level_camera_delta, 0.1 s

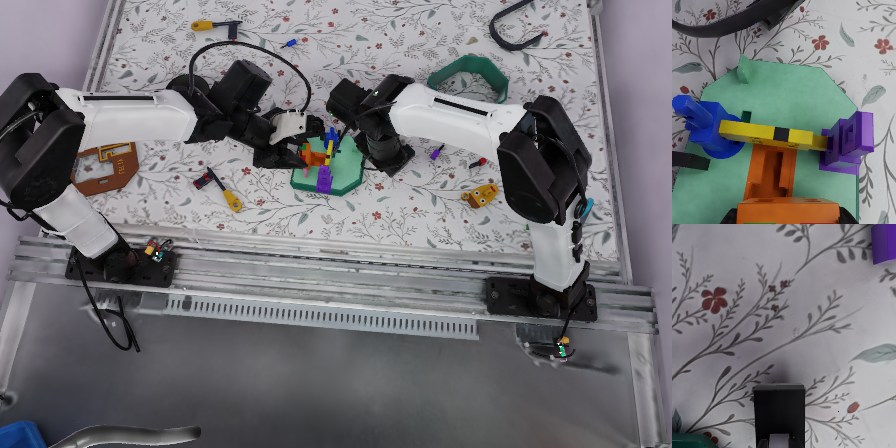R 105 817 399, 15 98 15, 67 1 -74, 9. L -63 786 399, 70 71 -3, -4 0 -100, 44. Camera 854, 0 95 31, 100 -1 0

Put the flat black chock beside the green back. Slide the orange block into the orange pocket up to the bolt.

R510506499503500495491 L501499499499501499456
